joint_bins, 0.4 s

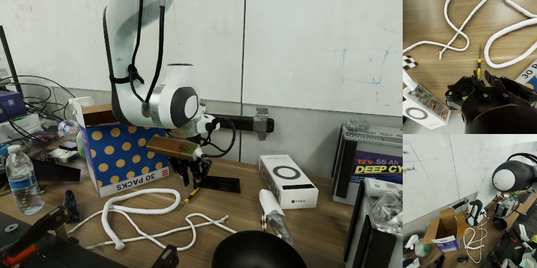R joints 7 45 -2 -123 -2 174 9, 542 53 53, 6 0 -100, 2 100 0, 26. Camera 5 -261 448, 83 42 -36, 45 -89 -3

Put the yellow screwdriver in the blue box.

128 138 128 135 128 132 128 80
